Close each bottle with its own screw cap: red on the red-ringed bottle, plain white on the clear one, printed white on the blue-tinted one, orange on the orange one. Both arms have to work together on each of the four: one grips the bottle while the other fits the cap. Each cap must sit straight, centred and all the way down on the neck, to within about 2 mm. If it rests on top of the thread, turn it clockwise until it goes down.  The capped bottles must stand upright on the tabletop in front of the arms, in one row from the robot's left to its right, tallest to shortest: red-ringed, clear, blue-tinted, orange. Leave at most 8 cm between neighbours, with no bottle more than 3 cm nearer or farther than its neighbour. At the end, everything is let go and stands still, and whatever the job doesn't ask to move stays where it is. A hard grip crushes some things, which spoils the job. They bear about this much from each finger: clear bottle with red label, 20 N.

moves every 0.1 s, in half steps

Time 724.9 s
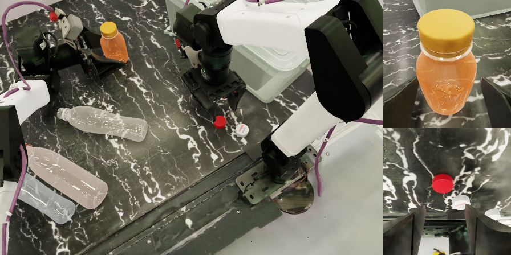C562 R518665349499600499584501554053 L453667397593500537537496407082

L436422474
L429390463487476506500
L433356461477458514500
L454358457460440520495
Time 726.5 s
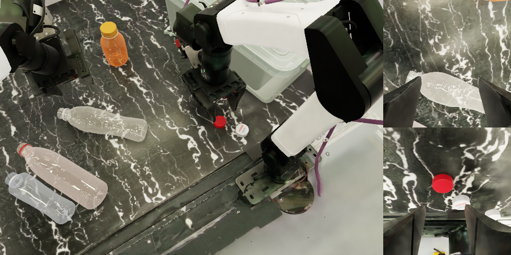C562 R518665349499600499584501554053 L434653358506589545592477533075

L457498334423412525500
L457508330422412527500
L458520328418414527500
L463522340422422527500
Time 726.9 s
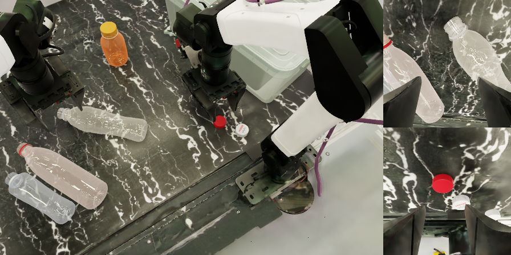C562 R518665349499600499584501554053 L429656337486599510572503570075

L469514353430430525500
L472498386447448521500
L475488411461460518500
L481486436472476515500
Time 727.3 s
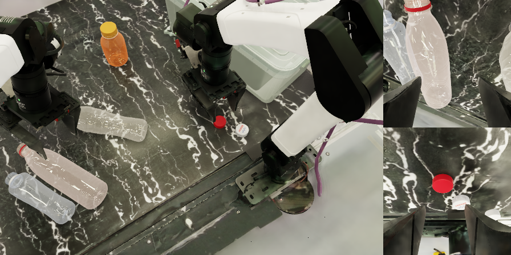C562 R518665349499600499584501554053 L428658324482597484553523582075

L480488452478486512500
L482490461482492510500
L483488466485496509500
L482488468485498509500
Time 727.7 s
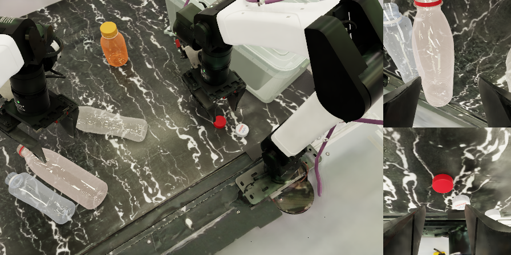C562 R518665349499600499584501554053 L428658322481596481549526583075

L482490468485498509500
L485490472488500509500
L488492478490500505500
L492494486493500503500
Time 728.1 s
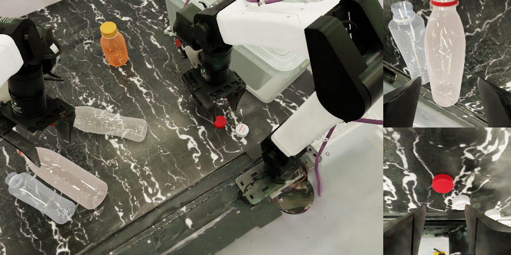C562 R518665349499600499584501554053 L426657319478595476547532582075

L497496493
hold
hold
L502500504
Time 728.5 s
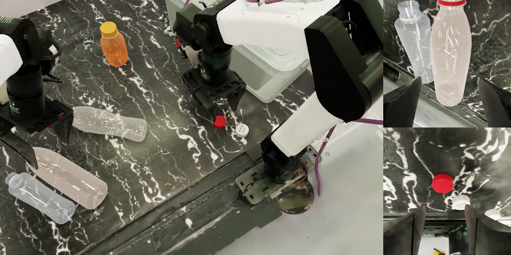C562 R518665349499600499584501554053 L425656318478594474547534582075

L502500504
L502500504
L502500504
L502500504
L502500504
L502500504
L502500504
L502500504
L502500504
L502500504
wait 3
L500506500499502502500
L497512498496502502500
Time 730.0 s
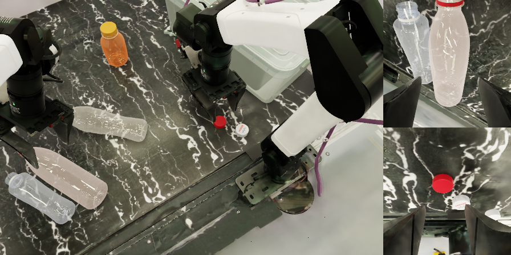C562 R518665349499600499584501554053 L425657319478594475547533582075

L493526496492504505500
L488538493488504509500
L487544487485504509500
L486544484484504511500
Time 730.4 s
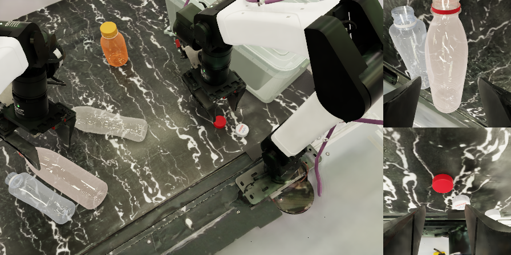C562 R518665349499600499584501554053 L425661319476593472547537580075

L489532484486504510500
L490524486490502508500
L491514488491502506500
L493510489494502506500
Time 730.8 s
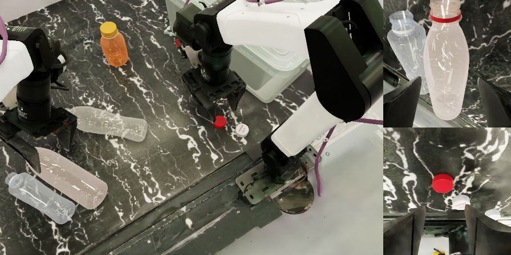C562 R518665349499600499584501554053 L424663318474592469547539579075

L493508489494502506500
L493508489494502506500
L495508490494502506500
L496508488494502506500
L496506491495502504500
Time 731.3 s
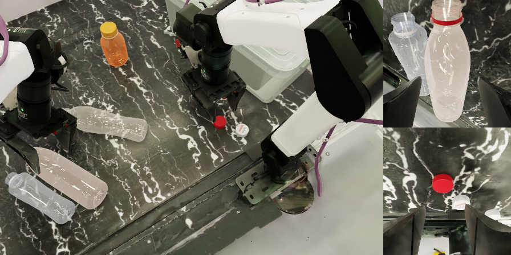C562 R518665349499600499584501554053 L424664318473591469546541579075

L498504492
L500502496
hold
hold
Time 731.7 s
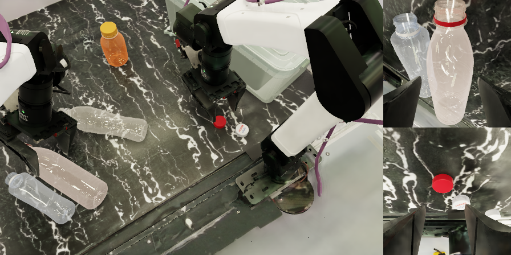C562 R518665349499600499584501554053 L423665317472590467546543578075

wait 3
R497508498 L498502499498500499500
R495516497 L499506497
R496532495 L497516493494500501500
R495546497 L495524490491500504500
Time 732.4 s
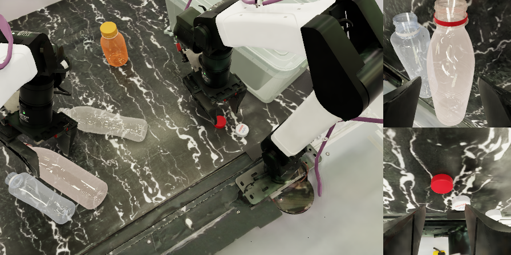C562 R519667348501600497584500554053 L423665316471590466546544577075

R490548501 L494528491491500504500
R486546508505502503500 L493526493492500505500
R483532513506502506500 L494518494
R483524513507502507500 L497512498
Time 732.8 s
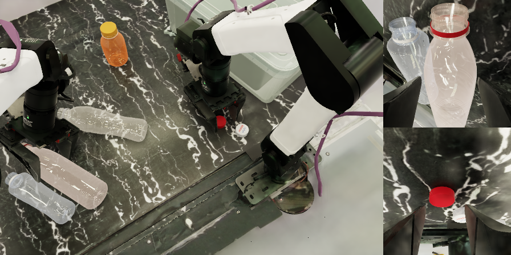C562 R520673347502600496584500554053 L422669314470587462546548575075

R484514511507502507500 L497506501
R488508509507502504500
R489504507505502503495 L499502502500500500495
R490502505505502503495 L499500502500500500495
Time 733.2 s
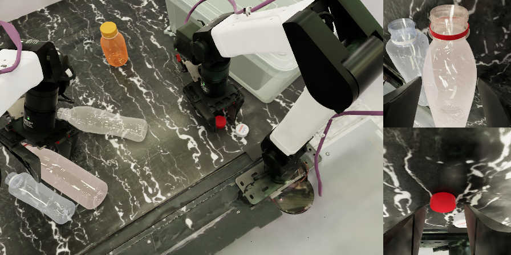C562 R519674347501600497584500554051 L422669314470587462546548575072

R491502506505504503495 L499500502500500500490
R491502506503504502490 L499500502500500500490
R492502505503502502495 L499500502500500500490
R495502504502502501490 L499500502500500500490
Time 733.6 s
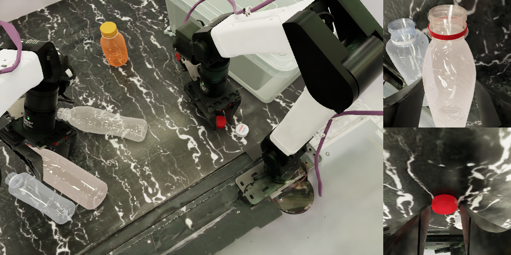C562 R518674348500600498584501554041 L422669314470587462546548575062

R498502503502500501490 L499500502500500500490
R501500503500500500495 L499500502500500500490
R502500501500500500490 L499500502500500500490
R503500499500500500490 L499500502500500500505
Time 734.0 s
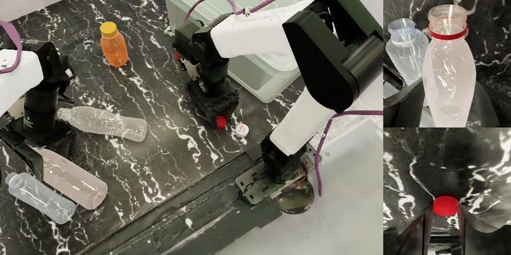C562 R518675348500600499585501553032 L422669314470587462546548575060

R503500499500500500495
R503500499500500500490
R503500499500500500495
R503500499500500500495
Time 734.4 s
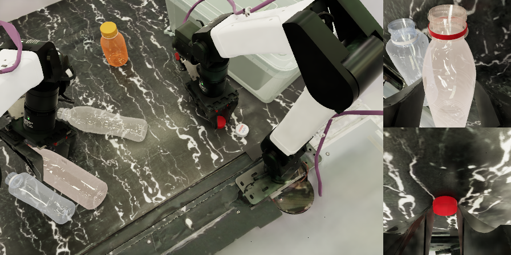C562 R518675348500600499585501553030 L422669314470587462546548575061

R501500498500500500495
R501500498500500500505
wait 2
L501490503504500498500
L501480503508500495500
L502452504517502492500
L504426505526504488500
R501486498 L508398514538530495500
R501474498 L512378519546554505500
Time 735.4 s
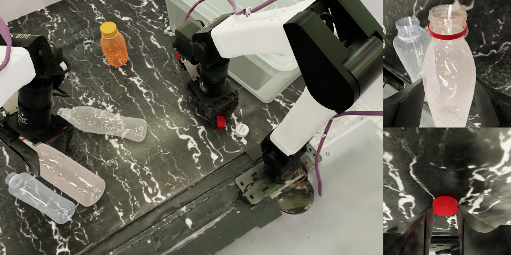C562 R518675348499600499585501553030 L422663316469591472550541577061

R486440503498494503500 L513380525548574521500
R469408512499488509500 L518392528547586531500
R420386526500470526500 L515406533545590537500
R384380532499452539500 L504408540544590539500
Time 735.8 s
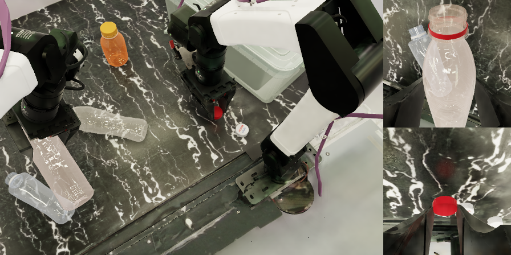C562 R515666350498600500583502555030 L426650319456590502571533562061

R362382521497436547500 L498404546548590539500
R354388511494428551500 L499396551553590540500
R355390499496424552500 L506392555555592541500
R354386492497422554500 L511390561557592540500
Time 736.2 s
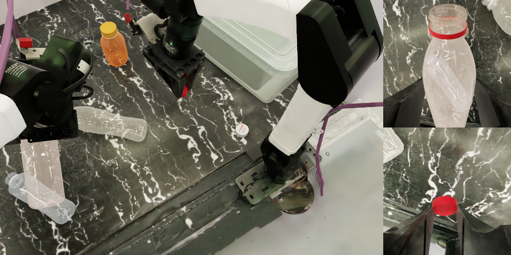C562 R492648355472596496557520580030 L427638322451576543587540529061

R353378482499420558500 L515402566557590540500
R355372476503418560500 L519414568558590539500
R361368463503416563500 L523436569558586536500
R364364453507414565500 L531450568559584534500
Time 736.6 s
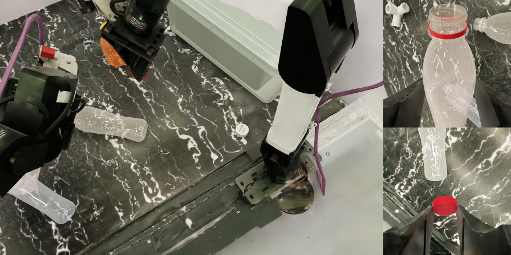C562 R471631354451586484518528594030 L427634326463559572585553500061

R373368443507416565500 L537462565554578527500
R380374435509420565500 L539468562553572521500
R401412436506436551500 L538458556548558511500
R418446442504452540500 L533448549545544504500
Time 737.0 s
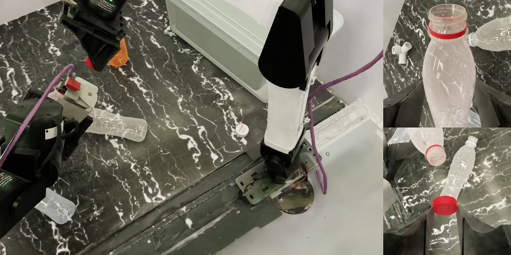C562 R455617347438573469480523595030 L429639331481548586575564481061

R444474458500470526500 L531436541540532496500
R454484476499482521500 L526436530535522493500
R464482490501488517500 L521442520529516492500
R471484494499490516500 L515450514526512492500
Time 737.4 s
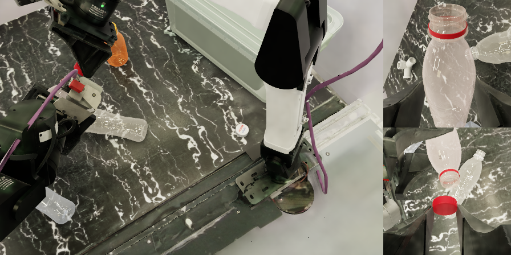C562 R451616343438570465473522594030 L431637334487542590572566480061

R474484493499490513500 L513454510523510493500
R474484493499490513500 L512456507521508492500
R476486492499492513500 L511458509519506493500
R476484492499492513500 L510464511516504493500
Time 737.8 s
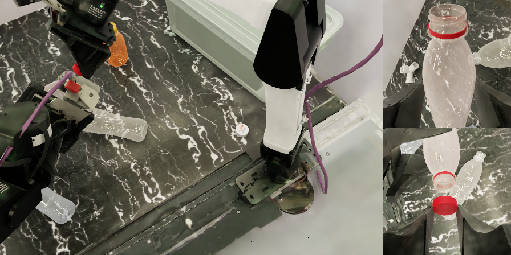C562 R450616343437569464472522593030 L432633334490536593573566482061

R478482493500492512500 L506480509510502495500
R484486495501494510500 L504494505
R489488498501496506500
R494490501
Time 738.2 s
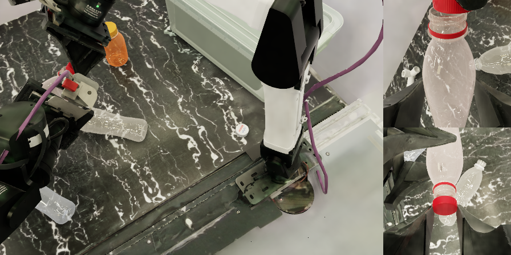C562 R448615342435566462468522592030 L433631335491533594574565484061

R499492502
R502496501
L498504499
L498504499
L498504499
L498504499
L498504499
L500504500
L500504500
L498504499
L500504500
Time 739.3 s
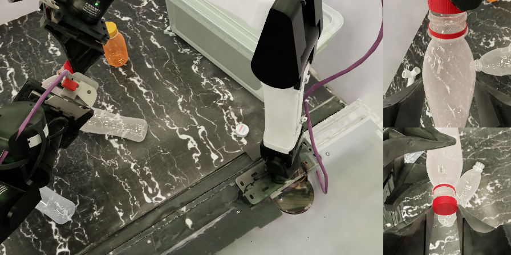C562 R447614342435566462467521592030 L433631335492533594574565484061

R500500500 L500504500
R497498498
R497496498
R497500498
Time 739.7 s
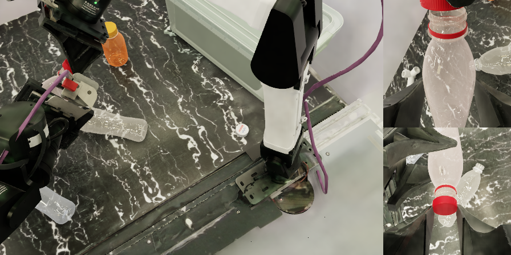C562 R447613342435565462467520592030 L433631335491533594574565484061

R498506499
R499508502
R496510500
R494512499
R490514496
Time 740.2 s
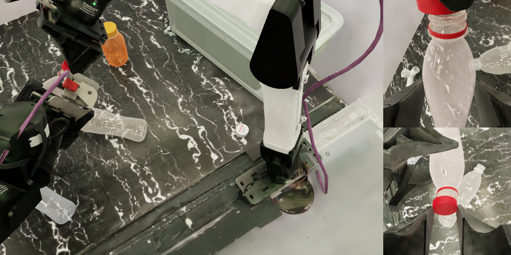C562 R447614341435566462466520592030 L433631335491534594574565483061

R488516497
R487516499
R486518500 L502496501
R486516500 L502496501
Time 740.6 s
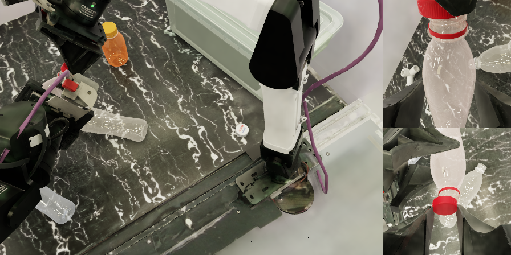C562 R447614341436567462467521592030 L432632335491534593574565483061

R486516500 L502494501
R488514500 L502494501
R488512500 L502494501
R488512500 L502494501
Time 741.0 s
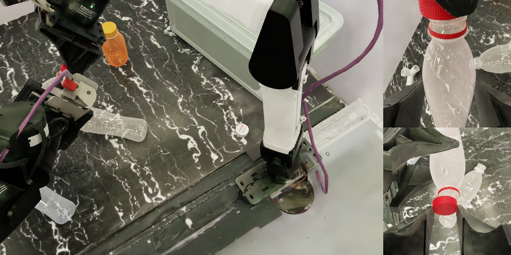C562 R446614341436567462467520592030 L432632335491534593574565483061

R488514500 L502494501
R491514499 L502494501
R492510497 L502496501
R495504497 L503494502
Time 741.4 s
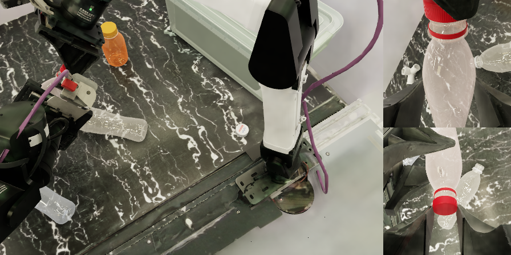C562 R445616342435567463468520593030 L431632335490535593574565484061

R496500495 L503494502
R502498497 L503496502
R502498497 L503496502
R502498497 L503496502
R502498497 L503496502
R502498497 L503496502
R502498497 L503496502
R502498497 L503496502
R502498497 L503496502
R502498497 L503496502
R504498498 L503496502
R498500499485512493500 L503496502
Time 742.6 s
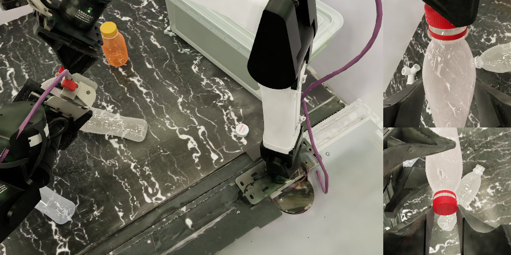C562 R445617341435567463468521593030 L431632335490534593574565484061

R494504499475524484500 L503496502
R493506500448548470500 L503496502
R492508502428568457500 L503494502
R492508505412582448500 L503494502
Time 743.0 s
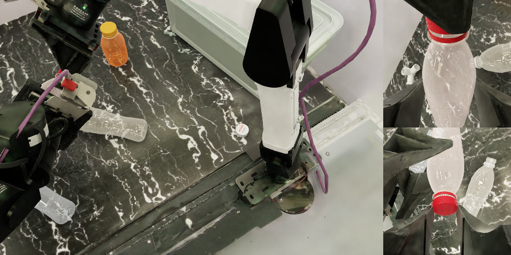C562 R444617341435566462491543590030 L431632335490535593574565484061

R495506504405590444500 L503494502
R497504505403592440500 L503494502
R497504505400594438500 L503492502
R498506503397594438500 L502494501
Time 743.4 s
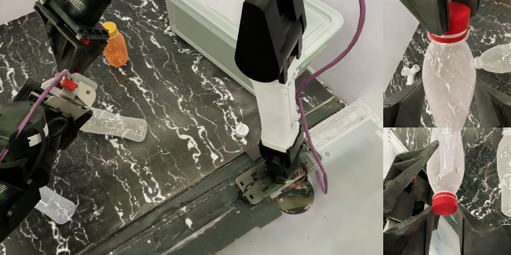C562 R445618342436566461538572558030 L432632335490534593574565484061

R498508503397596438500 L502496501
R497508501395596437500
R497504501400596438500 L502494501
R498496503416584446500 L502490504
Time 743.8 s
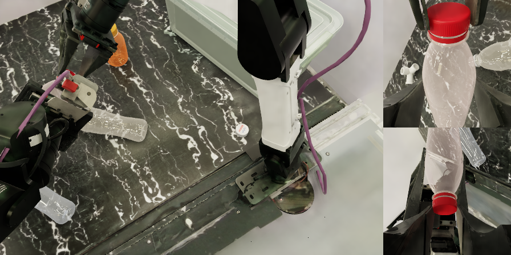C562 R446620341436563456572570496030 L432633334490536593574565482061

R499492506432572453500 L502490504
R499494506455548467500 L502490504
R497496508473532479500 L501492503
R496500510485522486500 L502494501
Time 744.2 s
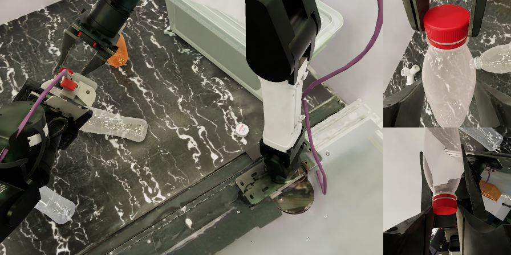C562 R446619340436562455576557469030 L432632335491534593574565484061

R497502512491518488500
R498504515496514491500
R498504515499512490500
R499506513501512491500
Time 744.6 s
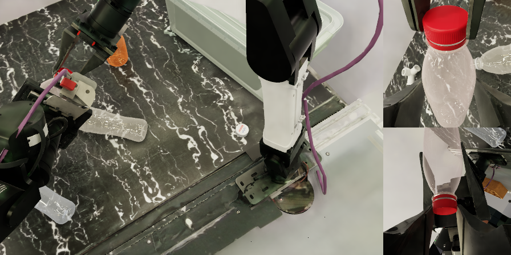C562 R446618339435561455576553464030 L432631335490534594574565485061

R499506513503510492500
R499506513504508493500
R500506512505506496500
R501506510505504496500
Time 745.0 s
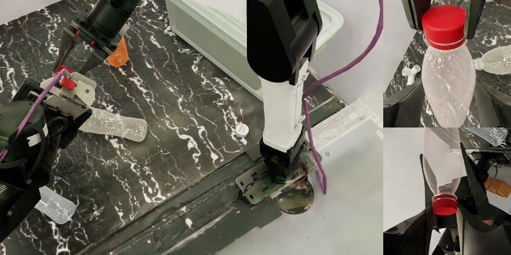C562 R445618340435562455576551461031 L431631335490533594574565485061

R501506510506502499500
R502504508
R500504507
R500504504
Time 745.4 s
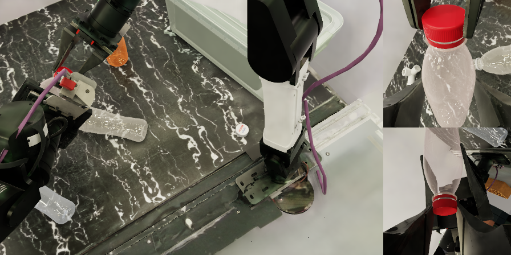C562 R445618340435562456576551460031 L432631335490533594574565485061

R501504503
R501504503
hold
hold
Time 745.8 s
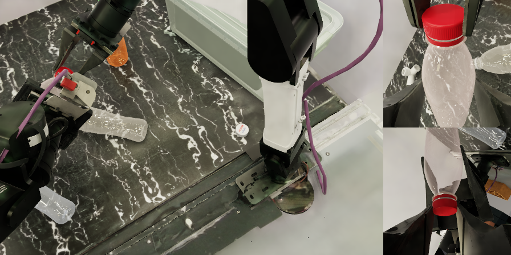C562 R446619340436563457576551460031 L432631335490534594574565484061

hold
hold
hold
R498498499502498501515
